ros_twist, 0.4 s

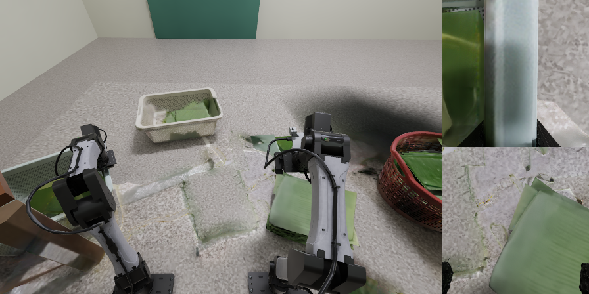R 279 -278 308, 47 -2 -88, -1 -100 1, 94. L 419 476 145, 28 33 -90, 48 -86 -16, 29. Camera -120 -42 820, 69 0 -72, -1 -100 -1

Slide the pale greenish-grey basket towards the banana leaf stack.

right_twist: {linear: {x: 0.000, y: 0.000, z: 0.000}, angular: {x: 0.00, y: 0.00, z: 0.00}}
right_gripper: {position: 0.094}
left_twist: {linear: {x: 0.000, y: -0.013, z: 0.010}, angular: {x: 0.01, y: 0.00, z: -0.02}}
left_gripper: {position: 0.000}
